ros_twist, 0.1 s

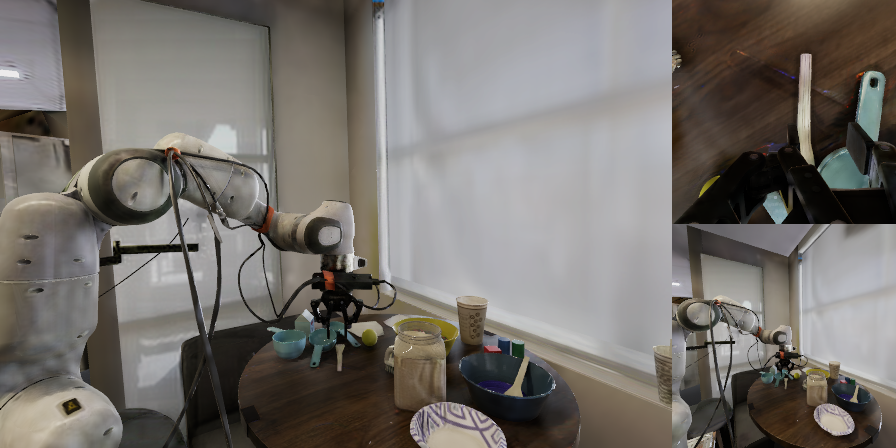R 539 194 75, -2 1 -100, -89 46 3, 41. Camera 167 -556 418, 45 89 -6, 89 -45 -3

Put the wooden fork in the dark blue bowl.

twist: {linear: {x: -0.001, y: 0.003, z: 0.000}, angular: {x: 0.00, y: 0.00, z: 0.04}}
gripper: {position: 0.040}
